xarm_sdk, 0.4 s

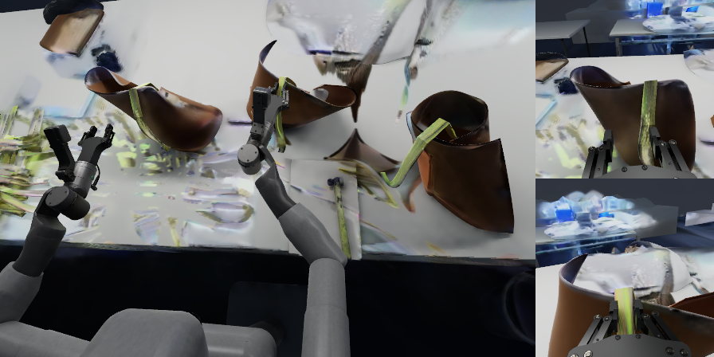R 738 -119 330, 95 -30 0, -30 -95 -1, 18. L 588 408 370, 98 8 -20, 9 -100 0, 44. Camera 151 -209 1021, 38 15 -91, 5 -99 -15
right.set_servo_cartesian([738.4, -118.6, 330.0, -76.7, -89.7, -120.8])
right.set_gripper_position(213)
left.set_servo_cartesian([588.0, 407.9, 369.5, 179.3, -78.7, 5.7])
left.set_gripper_position(516)

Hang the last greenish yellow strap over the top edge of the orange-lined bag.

right.set_servo_cartesian([738.6, -119.1, 329.3, -145.4, -89.8, -52.4])
right.set_gripper_position(387)
left.set_servo_cartesian([588.1, 408.0, 369.7, 179.0, -78.8, 6.0])
left.set_gripper_position(527)
